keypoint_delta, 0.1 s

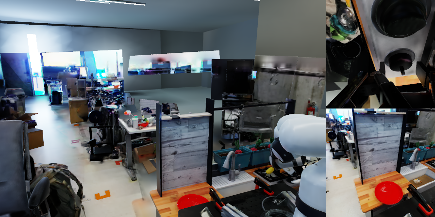R 907 730 1204, 49 85 20, -23 -9 97, 51. Camera 763, 0 22 98, 100 0 0

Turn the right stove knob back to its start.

R504498498497501509488505497
